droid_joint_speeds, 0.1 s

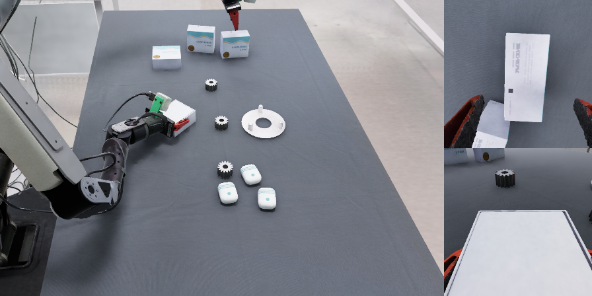R joints -14 150 -68 -132 -42 84, 382 10 29, 70 67 -26, 69 -72 0, 83. L joints -34 147 -125 8 71 -28, 617 386 137, 21 1 -98, 6 -100 0, 76. Camera 369 -921 820, 12 70 -71, 99 -14 4

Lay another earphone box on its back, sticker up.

[0.00, 0.00, -0.01, -0.02, 0.02, 0.02, 0.24, -0.01, -0.01, 0.02, 0.00, 0.01, -0.01, 0.24]
